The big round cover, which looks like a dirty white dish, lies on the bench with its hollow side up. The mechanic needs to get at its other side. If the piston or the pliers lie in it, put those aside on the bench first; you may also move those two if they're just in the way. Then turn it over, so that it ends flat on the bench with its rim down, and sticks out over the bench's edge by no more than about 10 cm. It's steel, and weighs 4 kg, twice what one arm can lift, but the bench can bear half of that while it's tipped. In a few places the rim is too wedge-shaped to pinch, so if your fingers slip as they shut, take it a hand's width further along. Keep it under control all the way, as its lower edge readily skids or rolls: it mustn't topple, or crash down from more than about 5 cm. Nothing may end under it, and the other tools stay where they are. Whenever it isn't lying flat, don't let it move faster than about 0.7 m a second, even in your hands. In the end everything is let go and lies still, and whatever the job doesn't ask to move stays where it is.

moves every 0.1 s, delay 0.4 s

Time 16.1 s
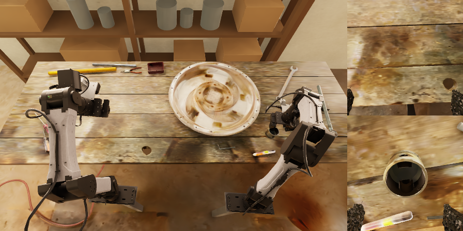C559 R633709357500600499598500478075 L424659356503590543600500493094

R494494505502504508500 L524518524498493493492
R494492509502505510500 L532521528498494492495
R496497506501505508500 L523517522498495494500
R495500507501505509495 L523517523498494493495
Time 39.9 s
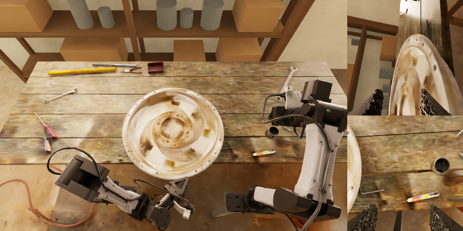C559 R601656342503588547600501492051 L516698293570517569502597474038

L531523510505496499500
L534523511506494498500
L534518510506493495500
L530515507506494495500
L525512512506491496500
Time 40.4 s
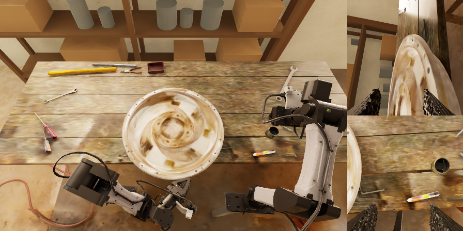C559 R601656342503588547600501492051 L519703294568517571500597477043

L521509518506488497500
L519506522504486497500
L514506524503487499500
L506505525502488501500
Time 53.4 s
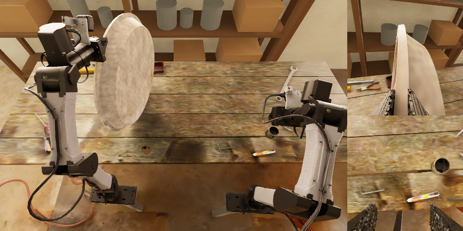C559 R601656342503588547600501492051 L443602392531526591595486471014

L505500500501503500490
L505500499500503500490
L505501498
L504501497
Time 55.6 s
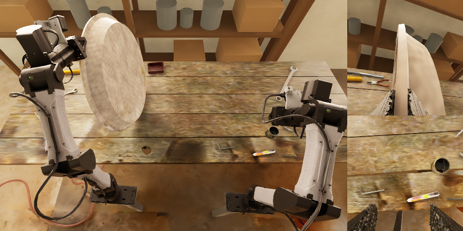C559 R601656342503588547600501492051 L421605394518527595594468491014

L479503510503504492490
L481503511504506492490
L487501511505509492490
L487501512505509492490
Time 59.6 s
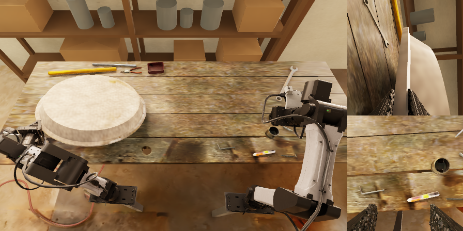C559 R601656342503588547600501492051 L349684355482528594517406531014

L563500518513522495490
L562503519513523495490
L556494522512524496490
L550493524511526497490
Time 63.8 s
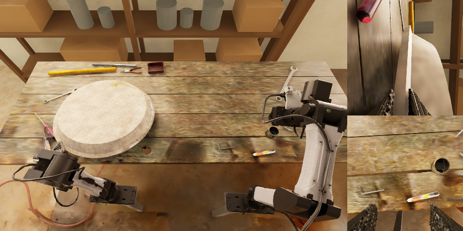C559 R601656342503588547600501492051 L364710341472519594505402522015

L497500499
L497507500501501501490
L497515500502503502490
L497519500503503501490
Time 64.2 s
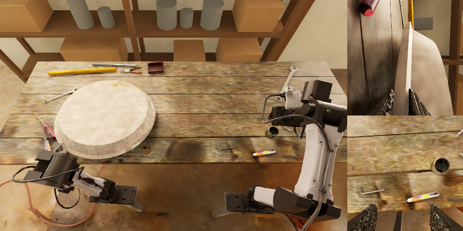C559 R601656342503588547600501492051 L366710340473519594506402521016

L500517501505504501490
L501507502506504501514
L503501503506504500512
L504495504504505500528
L503482506505506506516
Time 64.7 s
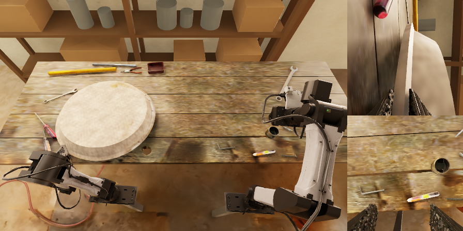C559 R601656342503588547600501492051 L365716339472519594506403522016

L503477508503507508526
L503481508500506508518
L503485508495505508528
L503490509492504508518
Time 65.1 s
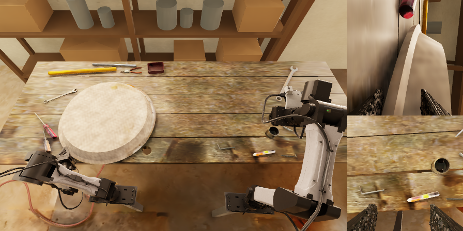C559 R601656342503588547600501492051 L365723338472522593500403523042

L504493510489504510522
L504497510488504511512
L505501510486505513506
L505505509484506514500
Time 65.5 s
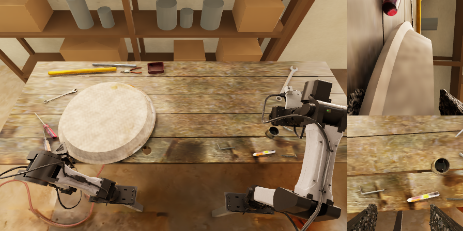C559 R601656342503588547600501492051 L365718340473521594504403523077

L505505508482506516500
L504505506481506517500
L498503499486506513500
L492501493492505508500
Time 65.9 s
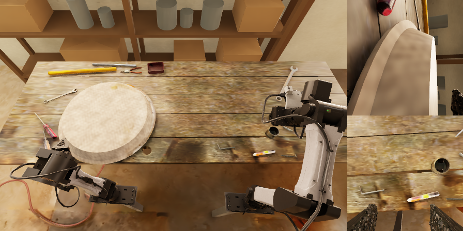C559 R601656342503588547600501492051 L366718341471530591514407534094

L485498485496503503500
L478496478498501502500
L473484472
L480477473499503498500
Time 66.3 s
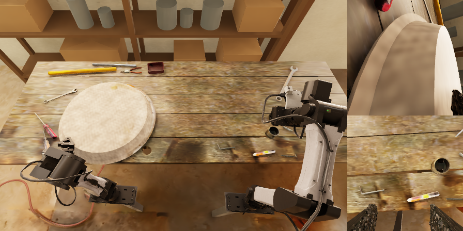C559 R601656342503588547600501492051 L368719343472539588528416547095

L501473480498505489500
L513470485498506483500
L523489493498506479500
L527511497498505477500
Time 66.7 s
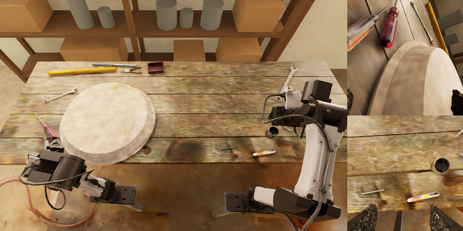C559 R601656342503588547600501492051 L355711336463534586539421548094

L528533499498503475500
L526537499499502475500
L523532499499502479500
L522530499499502480500
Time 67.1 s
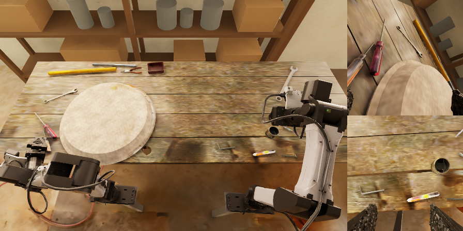C559 R601656342503588547600501492051 L349692331462531587547426547094

L520528499499502482500
L517526499499501483500
L515522499499501486500
L512517499500500489500
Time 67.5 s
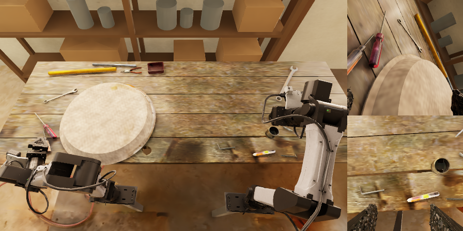C559 R601656342503588547600501492051 L352694331465535587543423548094

L509511499500500492500
L505506499500500495500
L502502500
hold
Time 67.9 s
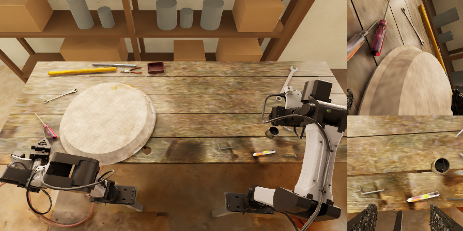C559 R601656342503588547600501492051 L355698331470538587536420548094

L499498500
L498498500
L498498501
L498498500
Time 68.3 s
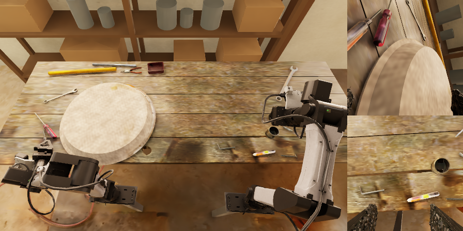C559 R601656342503588547600501492051 L357701331472541587531418548094

L498497500
L498497500
L498497500
L498497500
L498498500
L498498500
L498498500
L498498500
L498498500
L498498500
L498498500
L498498500
L498498500
hold
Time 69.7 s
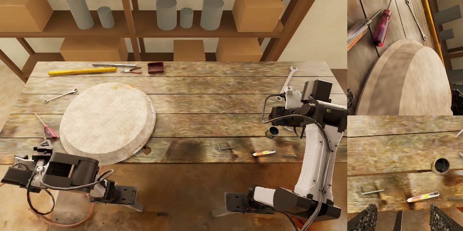C559 R601656342503588547600501492051 L357701331472540587531418548094

done
